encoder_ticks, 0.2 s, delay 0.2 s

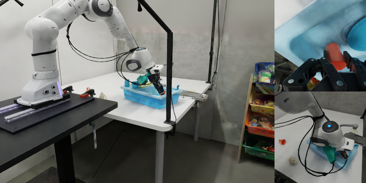R joints -19 55 -11 -103 60 182 -36, 558 -417 78, 31 -32 -90, 72 69 0, 40. Camera -643 -901 468, 84 47 -28, 49 -87 0
1837,2675,1925,878,2727,4119,1642,40

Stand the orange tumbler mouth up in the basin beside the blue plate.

1828,2683,1936,890,2728,4127,1629,54
